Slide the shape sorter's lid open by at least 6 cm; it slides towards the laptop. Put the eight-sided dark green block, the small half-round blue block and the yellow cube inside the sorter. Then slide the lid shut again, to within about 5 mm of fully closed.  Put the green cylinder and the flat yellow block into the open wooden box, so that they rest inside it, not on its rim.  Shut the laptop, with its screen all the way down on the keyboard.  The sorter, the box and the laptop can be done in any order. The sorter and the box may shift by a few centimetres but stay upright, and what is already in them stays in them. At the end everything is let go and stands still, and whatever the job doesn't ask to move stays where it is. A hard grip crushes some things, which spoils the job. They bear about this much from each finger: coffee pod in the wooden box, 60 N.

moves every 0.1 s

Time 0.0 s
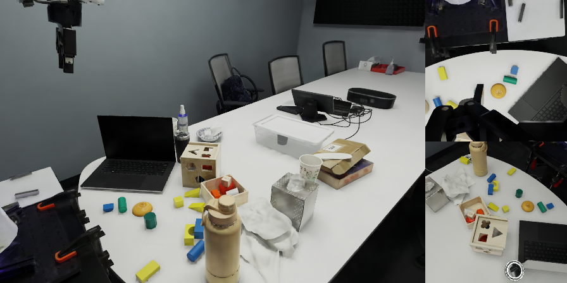C526 R405537422484598485442503581088e353454331

R501505509500498500460
R502510518501497499460
R503517529501494499460
R504521537501493499470
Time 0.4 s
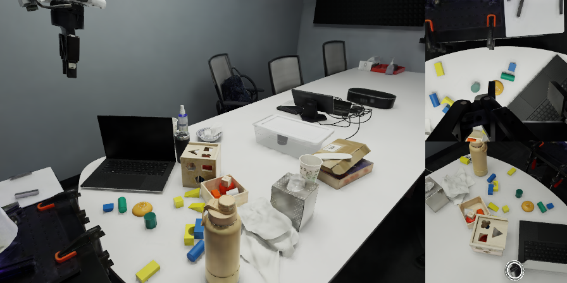C526 R406540426486598486440503580059e355453334

R504523542501491499481
R505522545501490500491
R506521546501490500500
R508520547501489499500
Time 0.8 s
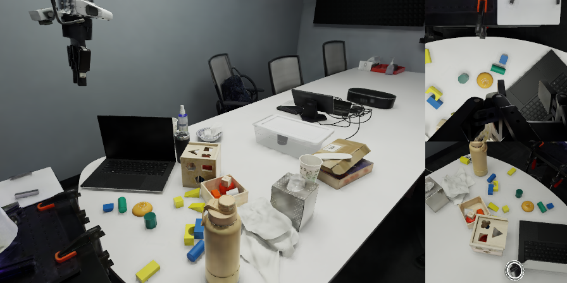C526 R405548437487598487434502575044e362451342

R509520547501489499500
R509520546501488498500
R509520546501488498500
R509521547501487498500
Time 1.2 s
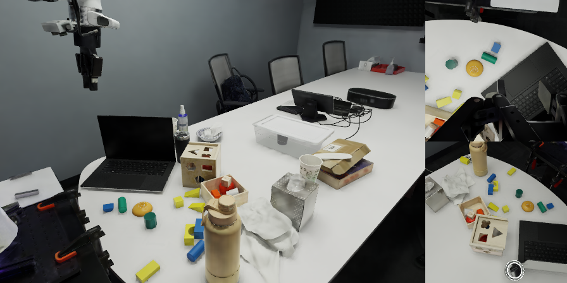C526 R407555449490599488427502568044e369449353

R509521547501487499500
R509521548501487499500
R509521548501487499500
R509522548501487499500
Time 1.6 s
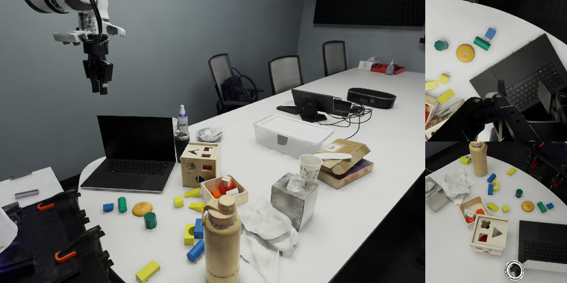C526 R408561461493599488420502560044e377450363

R508522549502487499500
R508522549502487499500
R508522549502487499500
R508522549502488499500
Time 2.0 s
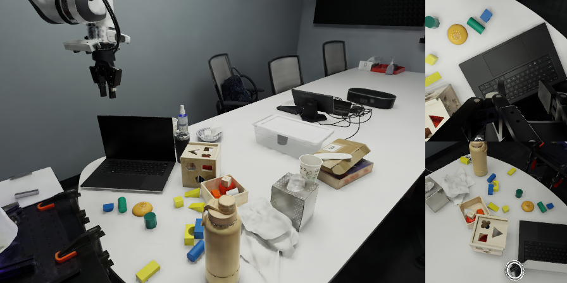C526 R409568474496599490414501551044e385453374

R508522549502488499500
R508523549502487499500
R508523550503487499500
R508523550503487499500
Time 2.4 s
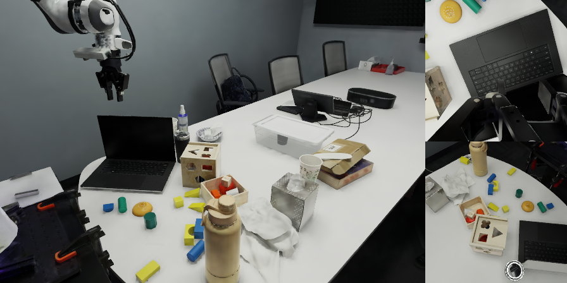C526 R410575486498600492409501541044e392458384

R508523550503488499500
R508523550502488499500
R509523550502488500500
R509523551502488500500
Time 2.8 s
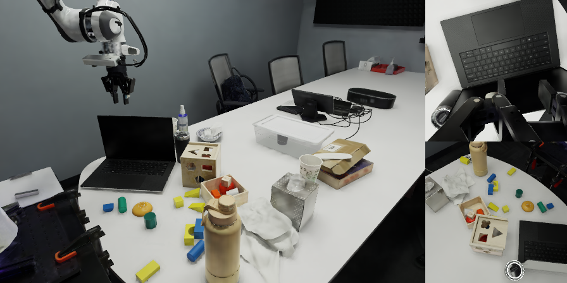C526 R410582498498600494405500531044e397465394

R510524551503488499500
R511525551503489499500
R511525551503489499500
R511525551502489499500
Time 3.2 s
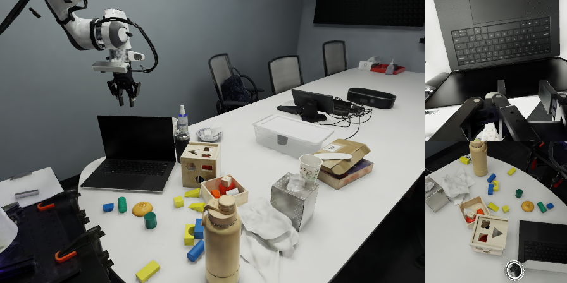C526 R411589510499600497402499522044e401473403

R510518539502492499500
R510516536501493499500
R510514533501493498500
R510512531501493498500
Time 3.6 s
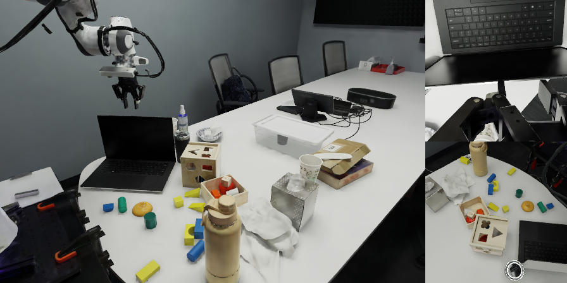C526 R412594519498600500401498516044e403481409

R508509523500494498500
R508508520499495498500
R508507517499496498500
R508506516499497498500
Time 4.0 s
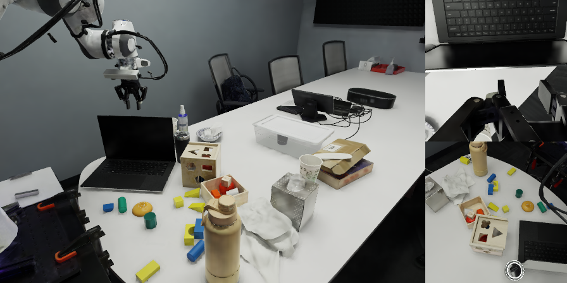C526 R412597525498600501401498513044e403486413

R508505514498497498500
R508505512498497498500
R508504512498497498500
R507504511498497498500
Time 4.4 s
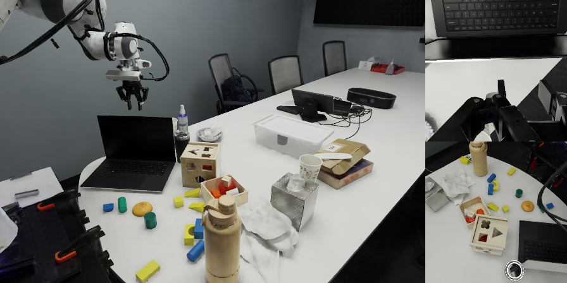C526 R412598528498600501401498512044e403489415

R507504510498497498500
R507503508498497498500
R507501505498497497500
R507500503498498497500
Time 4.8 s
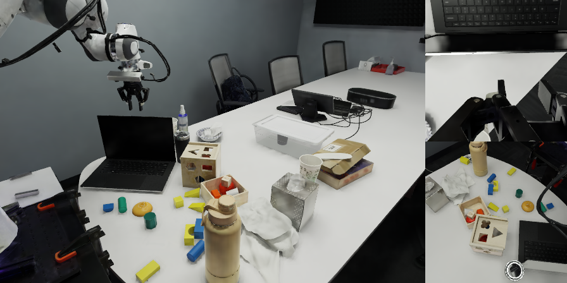C526 R412600530498600502401498511044e403492417

R506499501498498497500
R506499500498498498500
R506499500498498498500
R505499501
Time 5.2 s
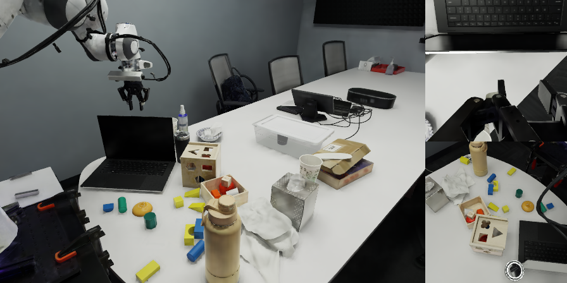C526 R413599530499600501401499510044e403492417

R504499501
hold
hold
hold
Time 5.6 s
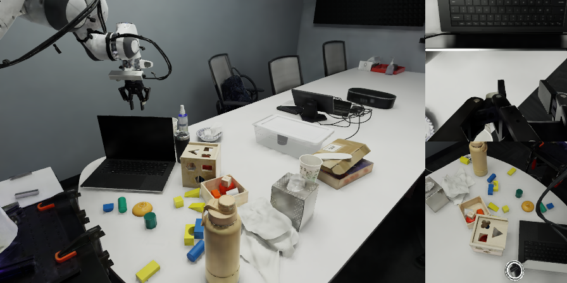C526 R414599531500600500400500509044e403493418

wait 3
R499511499
R498522498
R497532495
R497538492
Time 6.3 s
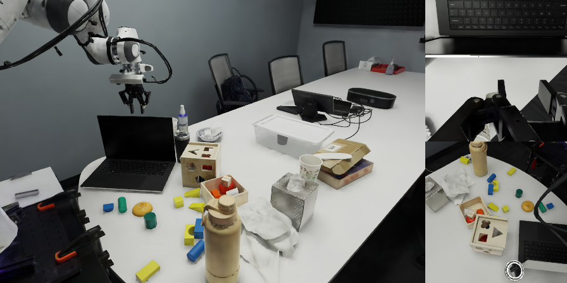C526 R414604529500600498400500509044e403495419

R496533489
R496525485
R495513477
R495505471
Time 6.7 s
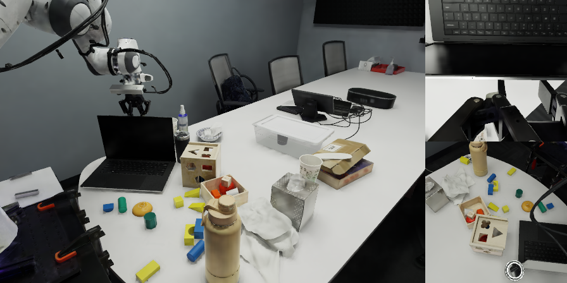C526 R413613526499600498400500507044e404496419

R495500461
R495497452
R494497444
R493501436
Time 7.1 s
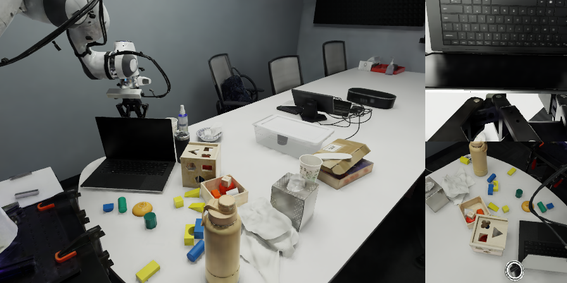C526 R412615519499600500400499507044e405490415

R493506433
R493510430
R492515432
R492518433
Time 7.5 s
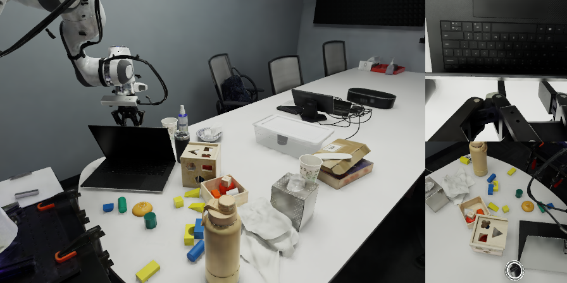C526 R411619505499600500400499507044e406484410

R492522437
R492523440
R492526445501503499500
R493527449501503500500
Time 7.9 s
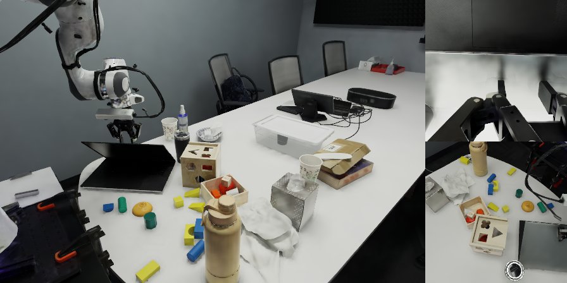C526 R410628492500600499400500506044e406482409

R493529454501503500500
R493531458501503500500
R492536465502503500500
R491540469502503500500
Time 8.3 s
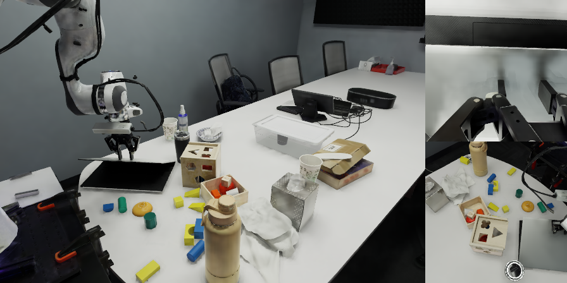C526 R411638481501600498400501506044e407483409

R490529479502503501500
R491528483502504501500
R492525488502504501500
R493524489503504501500
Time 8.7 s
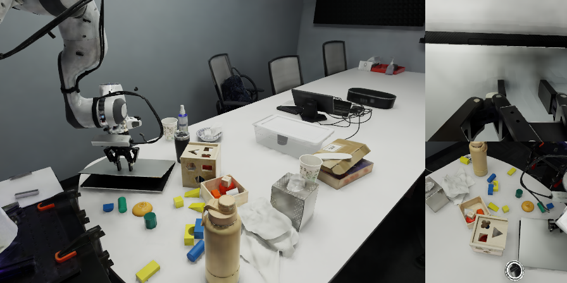C526 R410647476501600498400501506044e407488413

R493517492503503501500
R494516495503503501500
R494513497502503501500
R495512499502504500500
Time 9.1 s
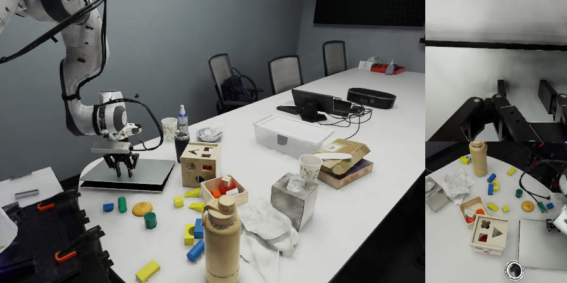C526 R410652474500600497400501506044e407491415

R495511500503504500500
R495508500503504500500
R495508500503503501500
R495507500503503501500
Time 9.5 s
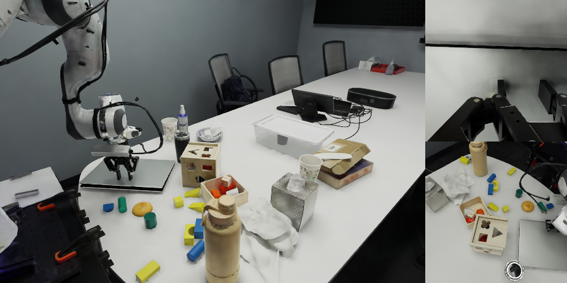C526 R409655474501600497400501506044e407494417

R496506501503503501500
R496506501503504501500
R495506501503504501500
R495505501503504501500
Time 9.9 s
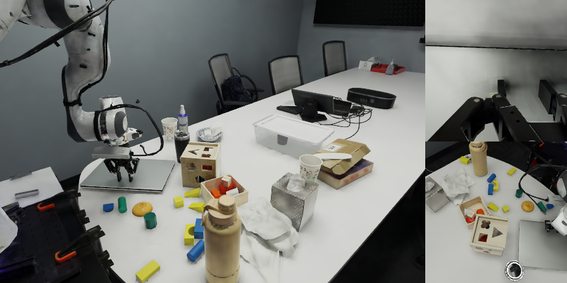C526 R410657474501600498400501506044e407495417

R495503501503504501500
R495501501502503501500
R495500501502503501500
R495500501502503501500
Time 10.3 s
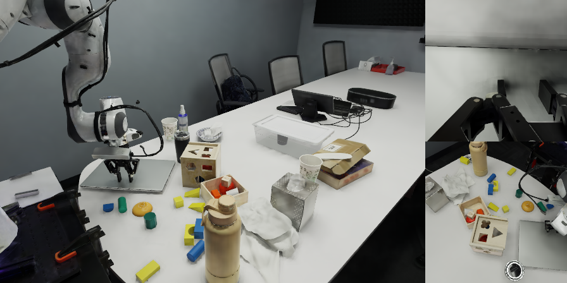C526 R409657474501600498400501507044e407495418

R495500501502503501500
R496500500502502501500
R497500499
R497500497
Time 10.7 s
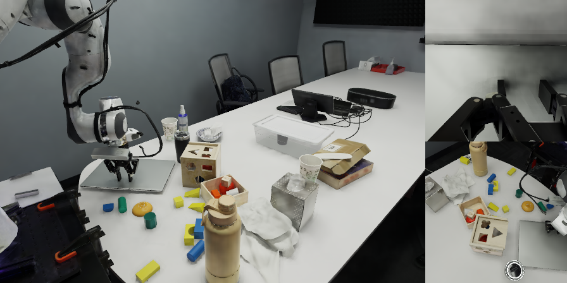C526 R409657475500600500400500509044e407496418

R498500496
R498500496
R498500496
R498500496
